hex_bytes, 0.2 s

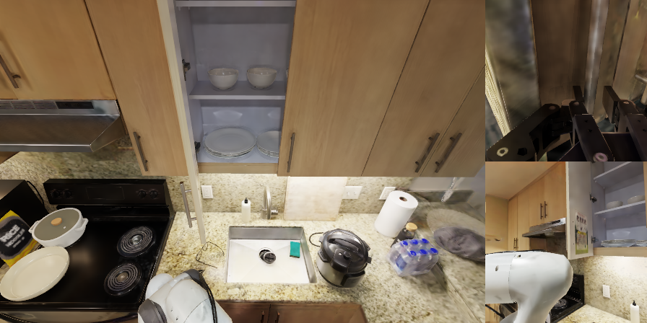R -404 1354 546, -23 53 82, -1 84 -55, 26. Camera 1273, 0 57 82, 100 0 0

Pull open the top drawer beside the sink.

8048007FE800800800B19
